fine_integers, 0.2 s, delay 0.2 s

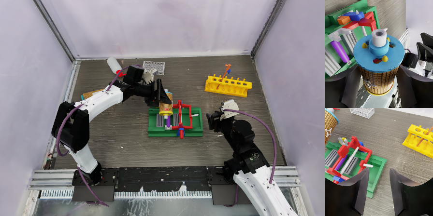R 224 -223 200, 92 34 -19, 35 -94 0, 36. L 302 -21 174, 12 -83 -55, -21 -56 80, 60. Camera -171 -29 950, 50 2 -87, -1 -100 -3
22448,-22268,19971,-22301,-4026,-18431,3646,30192,-2052,17381,21530,-1607,2589,5980

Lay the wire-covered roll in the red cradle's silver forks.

22482,-22359,19970,-22338,-3978,-18466,3698,28346,-3056,13689,21777,-482,304,4900
